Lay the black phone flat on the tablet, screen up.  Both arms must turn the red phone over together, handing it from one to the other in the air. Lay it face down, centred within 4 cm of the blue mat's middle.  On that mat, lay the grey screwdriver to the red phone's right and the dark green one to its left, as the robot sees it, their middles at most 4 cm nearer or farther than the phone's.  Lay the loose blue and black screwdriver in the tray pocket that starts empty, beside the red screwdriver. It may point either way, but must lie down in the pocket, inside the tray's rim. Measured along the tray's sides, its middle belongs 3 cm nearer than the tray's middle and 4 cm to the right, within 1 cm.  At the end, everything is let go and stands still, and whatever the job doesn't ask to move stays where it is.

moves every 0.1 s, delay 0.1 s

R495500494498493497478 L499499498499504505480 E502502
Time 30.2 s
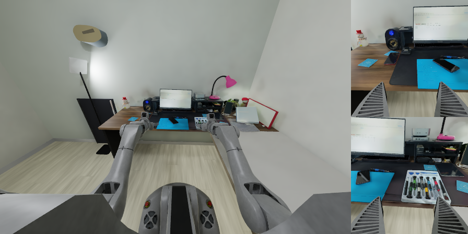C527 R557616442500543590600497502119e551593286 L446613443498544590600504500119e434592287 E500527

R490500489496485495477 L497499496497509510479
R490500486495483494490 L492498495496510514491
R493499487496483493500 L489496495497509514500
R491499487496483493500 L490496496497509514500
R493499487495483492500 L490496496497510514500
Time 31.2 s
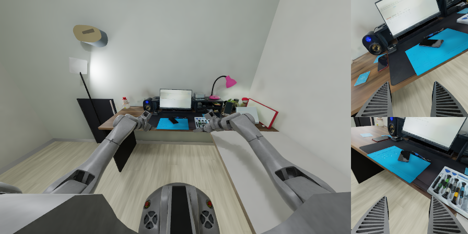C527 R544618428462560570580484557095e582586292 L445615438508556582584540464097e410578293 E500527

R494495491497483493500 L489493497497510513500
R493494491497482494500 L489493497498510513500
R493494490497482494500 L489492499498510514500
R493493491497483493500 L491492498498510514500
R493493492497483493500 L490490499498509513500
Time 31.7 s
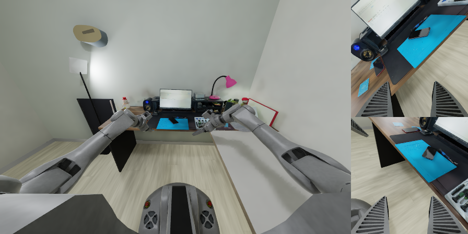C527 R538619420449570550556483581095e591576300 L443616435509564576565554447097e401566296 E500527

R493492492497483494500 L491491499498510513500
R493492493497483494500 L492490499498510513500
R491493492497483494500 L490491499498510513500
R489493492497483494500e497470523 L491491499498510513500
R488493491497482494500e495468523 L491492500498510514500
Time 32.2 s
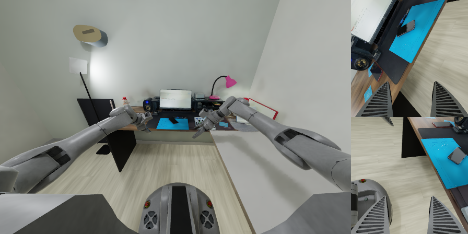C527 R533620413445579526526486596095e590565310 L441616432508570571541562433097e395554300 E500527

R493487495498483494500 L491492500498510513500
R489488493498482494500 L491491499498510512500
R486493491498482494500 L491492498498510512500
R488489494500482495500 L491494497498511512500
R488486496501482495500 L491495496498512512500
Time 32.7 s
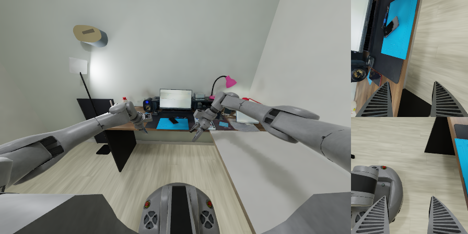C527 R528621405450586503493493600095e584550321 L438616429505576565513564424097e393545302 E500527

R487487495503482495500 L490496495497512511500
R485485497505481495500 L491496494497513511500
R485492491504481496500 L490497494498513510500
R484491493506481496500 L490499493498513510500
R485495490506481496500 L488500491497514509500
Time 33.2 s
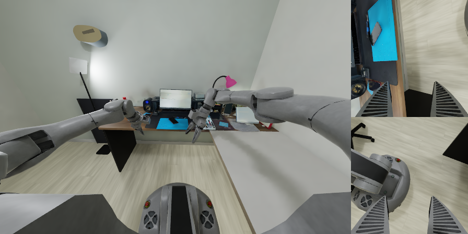C527 R523619399459591491462492592095e577538327 L436616425505580560484560421097e390538301 E500527

R487500488506481496500e497487503 L489500491497514509500
R487502487507481496500e503483502 L488501490497514508500
R484497489508481497500 L489502490497514508500
R487498488507481497500 L487502490497514508500
R489500488507482497500 L488502489497515507500e496484498
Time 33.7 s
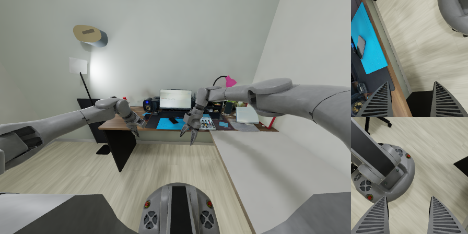C527 R517620393469594489433487573095e577532328 L432618420508584553456551426097e388533299 E500527

R488501488508482497500e504479501 L488502489497515507500e497484499
R489501487508482497500e503477501 L488496492497514507500
R487497488508482498500 L489498492497514507500
R487499488507481497500 L489501491497515507500
R488501487507481497500 L490502490497515507500
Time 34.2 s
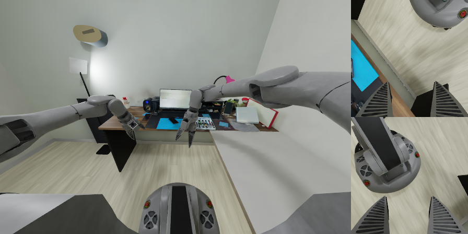C527 R511622387478597493412483544095e578523328 L426621413511589544430538439097e387527299 E500527

R487501486507482497500 L491501490497515507500
R488501486507482497500 L492501490497515507500
R488501487507482497500 L492502491497515507500
R488502486507482497500 L492502491497515507500
R489502486507482497500 L493501490497515507500
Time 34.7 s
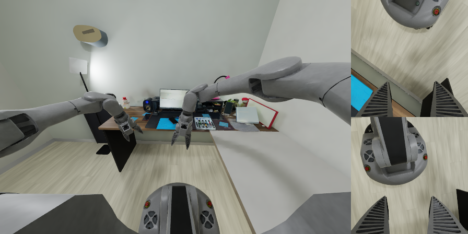C527 R506623381483599499403484515095e577519329 L422623407510593536414527456097e389525302 E500527

R489502486507481496500 L493501490497516507500
R488502486507482496500 L492502490497516507500
R488502485507482497500 L492502490497515507500
R489502486507482497500 L493502490497515507500
R489502487507482497500 L493502490497515507500
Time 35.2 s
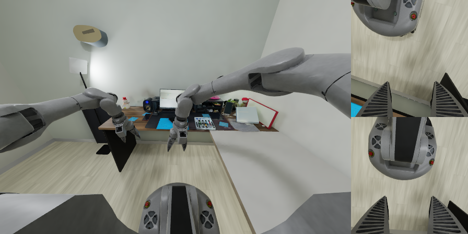C527 R500625375488599507402490482095e575514329 L417625401507596528403513480097e391522305 E500527

R489502488507484497500 L493502490497514506500
R492501492504490498500 L496500494498509504500e505489505
R493500494503492499500 L497500495498507503500e504488504
R494500495504491498500 L495495500500507503500
R494500493504491498500 L496497497499507503500
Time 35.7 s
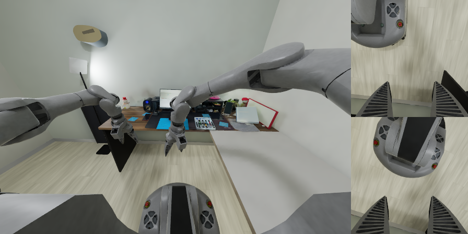C527 R496626371490599514408496460095e573511329 L415627397504597522400504498097e394519308 E500527

R494500495503492499500 L497500495499506503500
R495499497502495500500 L498499498499504502500
R498501499 L499501499e503490502
R499504500 L499504501e502490502
R499506501 L499498508
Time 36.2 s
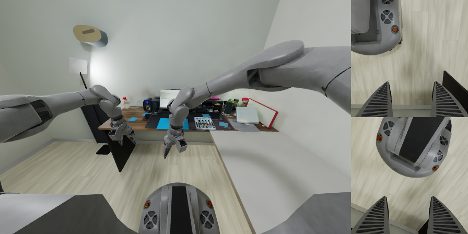C527 R494627369490598516413499452095e572511329 L414629395502598519400501505097e395518310 E500527

R499505500 L499498505
R500502500
hold
hold
hold
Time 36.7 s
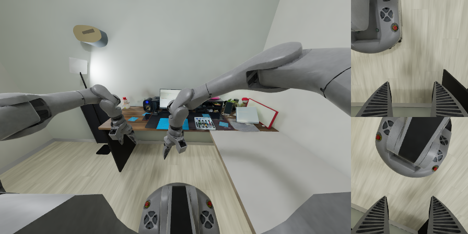C527 R494628369490598516413499451095e572511329 L413629396502598520400501505097e396517310 E500527

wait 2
B505500500
B510500500
B515500500
B519500500
B520500500
B521500500
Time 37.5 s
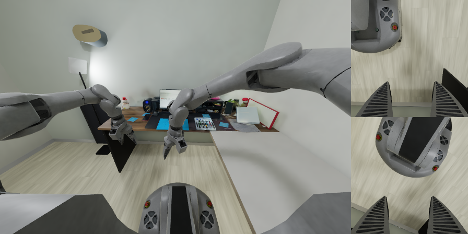C527 R497629367490598516413499451095e575512328 L416630393502598520400501504097e399518307 E500527

B521500500
B521500500
B522500500
B522500500
B522500500
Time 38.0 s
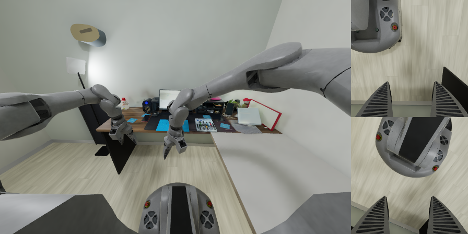C527 R495628367490598516413499451095e574512328 L414629393502598520400501504097e398517307 E500527

B522500500
B521500500
B521500500
B521500500
B521500500
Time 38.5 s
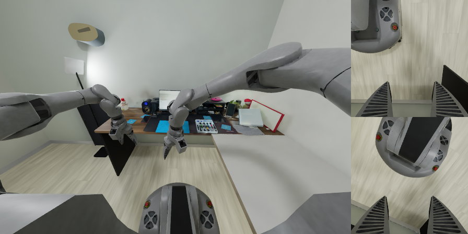C527 R495629367490598516413499451095e573512328 L414629394502598520400501505097e396517308 E500527

B521500500
B522500500
B522500500
B522500500
B522500500
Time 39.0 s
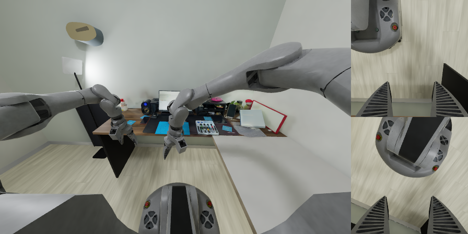C527 R501627365490598516412499452095e579511325 L421628392502598520400501506097e403516306 E500527

B521500500
B521500500
B521500500
B521500500
B521500500
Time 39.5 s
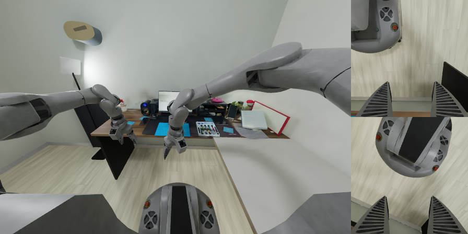C528 R499633365490598516412499453095e577516324 L419634393502598520400501507097e400521307 E500527

B521499500
B521499500
B522499500
B522499500
B522499500
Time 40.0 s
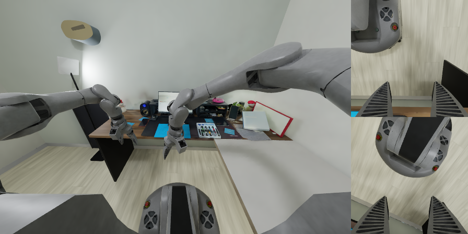C527 R495628368490598516413499451095e574512329 L414629394502598520400501504097e398517307 E500527

B522499500
B521499500
B521499500
B521499500
B521499500
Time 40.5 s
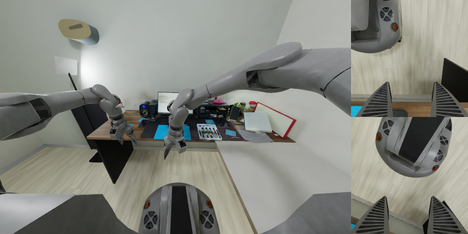C526 R494623370490598516413499451095e573507331 L414624396502598520400501504097e397512310 E500527

B521499500
B522499500
B522499500
B522499500
B521499500
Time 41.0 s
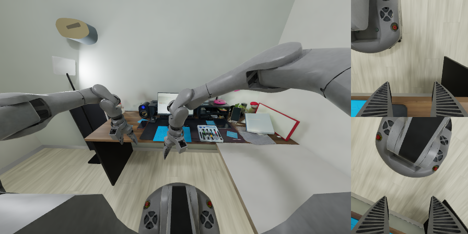C527 R495628367490598516413499451095e573511327 L414629393502598520400501505097e397517306 E500527

B521499500
B521499500
B521499500
B521499500
B522499500
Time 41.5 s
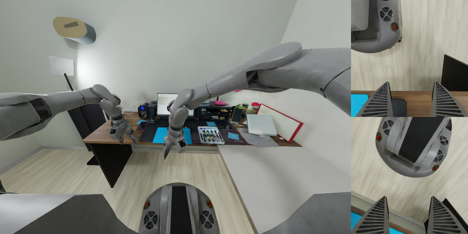C528 R495631368490598516413499452095e573514328 L414632395502598520400501505097e397519309 E500527

B522499500
B522499500
B522499500
B521499500
B521499500
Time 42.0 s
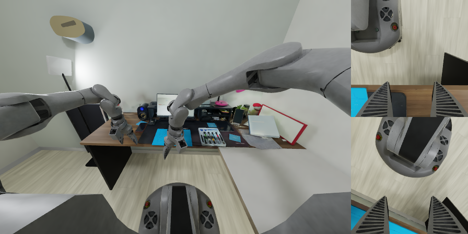C527 R496628367490598516413499451095e574511327 L415629393502598520400501505097e398516307 E500527

B521499500
B521499500
B521499500
B521499500
B521499500
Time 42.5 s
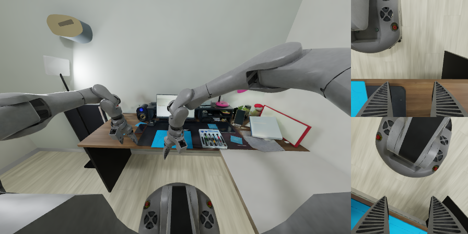C528 R495632366490598516412499452095e572516326 L414633393502598520400501505097e396521307 E500527

B522499500
B522499500
B522499500
B522499500
B521499500
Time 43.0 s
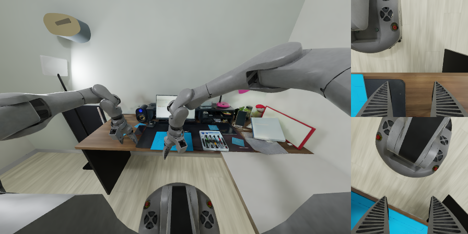C527 R499626367490598516413499451095e577509328 L418627394502598520400501505097e401514307 E500527

B521499500
B521499500
B521499500
B522499500
B522499500
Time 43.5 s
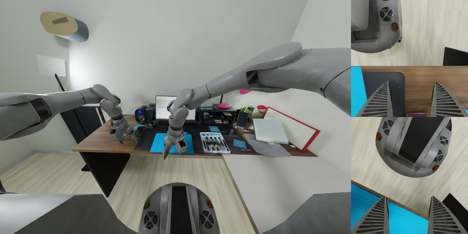C527 R496630366490598516413499451095e574513327 L415631392502598520400501505097e398518306 E500527

B522499500
B522498500
B521498500
B521498500
B521498500
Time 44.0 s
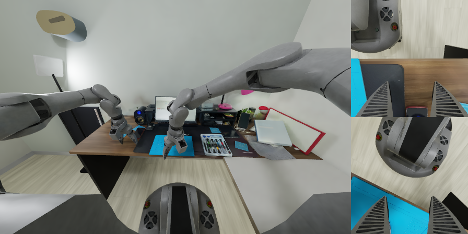C528 R495628367490598516413499452095e573511327 L415629394502598520400501505097e397516307 E500527

B521498500
B521498500
B521498500
B521498500
B522498500
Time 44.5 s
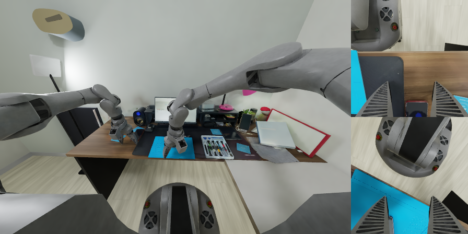C527 R498629367490598516413499451095e576513328 L417630393502598520400501504097e400518307 E500527

B522498500
B522498500
B522498500
B521498500
B521498500
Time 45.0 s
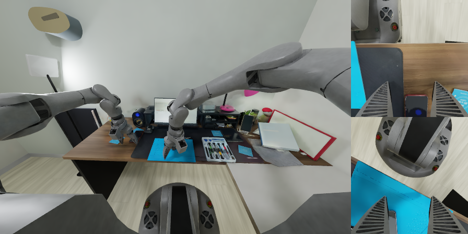C527 R497631365490598516413499451095e575514325 L416631391502598520400501505097e399519305 E500527

B521498500
B521498500
B521498500
B522498500
B522498500
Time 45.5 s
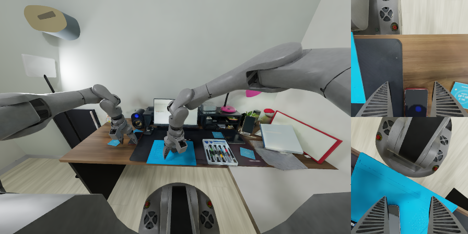C527 R497628366490598516413499451095e575512327 L416629392502598520400501504097e399517306 E500527

B522498500
B522498500
B521498500
B521498500
B521498500
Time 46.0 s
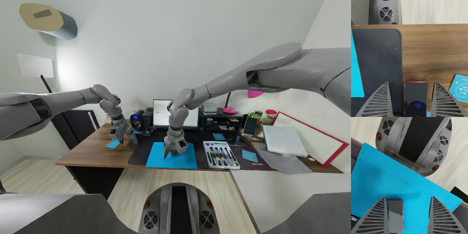C527 R496627368490598516413499451095e574511329 L416628395502598520400501505097e398516309 E500527

B521498500
B521498500
B521498500
B522498500
B522498500
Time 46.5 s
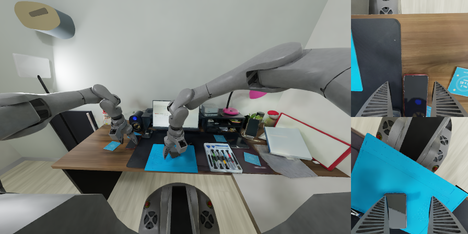C527 R496628365490598516413499451095e575511326 L416629391502598520400501504097e399516305 E500527

B522498500
B522498500
B521498500
B521498500
B521498500
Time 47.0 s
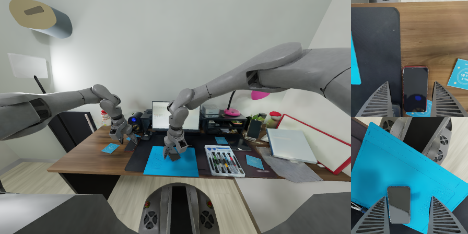C527 R502630369490598516413499451095e580513329 L421631395502598520400501505097e404519309 E500527

B521498500
B521498500
B522498500
B522498500
B522498500
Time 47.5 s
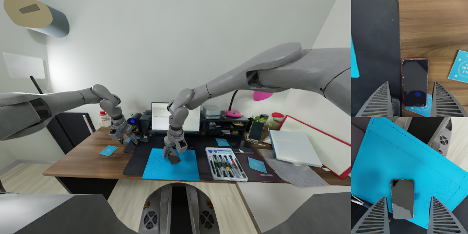C527 R495628368490598516413499452095e573512327 L414629394502598520400501505097e396517308 E500527

B521498500
B516498500
B511498500
B507498500
hold
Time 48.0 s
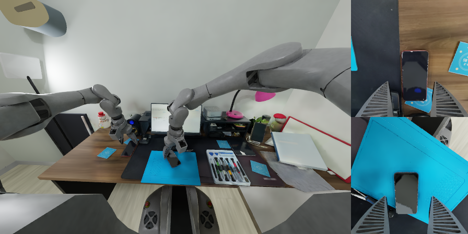C527 R494630365490598516412499452095e572513325 L413631391502598520400501505097e395518305 E500527

hold
hold
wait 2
R500514506
R500528512
R501527510
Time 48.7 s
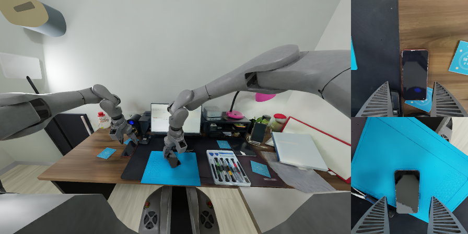C527 R494633367490598517412499452095e571515325 L413631391502598520400501505097e395518305 E500527

R500518502
R500512498
R501509498
R501507500
R500505501
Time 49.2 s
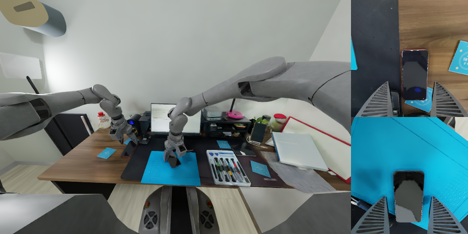C527 R494640368490598516413499452095e569521325 L413631391502598520400501505097e395518305 E500527

R500503501
R500501501501500500460
R500500501501500500460
R501500501500500499460
R501501500500500499460
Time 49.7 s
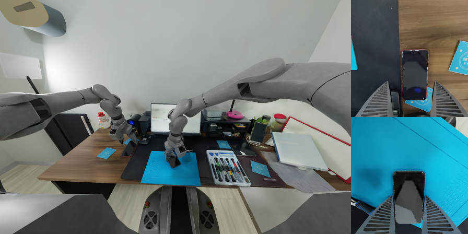C527 R493641368490598517412499452064e569521325 L413631391502598520400501505097e395518305 E500527

R501501498500500500460
R501501498500500500460
R501495499
R501489499
R500468500
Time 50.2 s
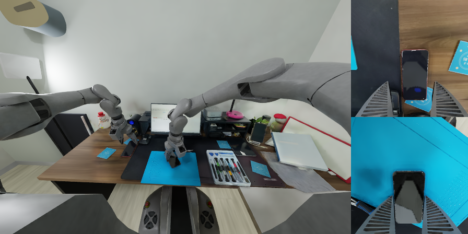C527 R494641368490598517412499452064e569520325 L413631391502598520400501505097e395518305 E500527

R499450501
R498463504
R499485504
R499495501
R498496501
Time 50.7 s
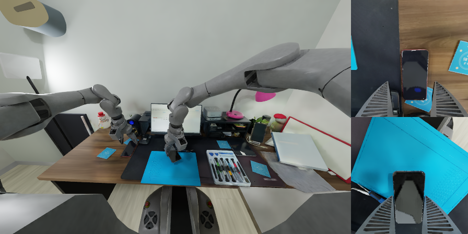C527 R494629368490598517412500452064e571513325 L413631391502598520400501505097e395518305 E500527

R498496500
R498497501
hold
hold
hold
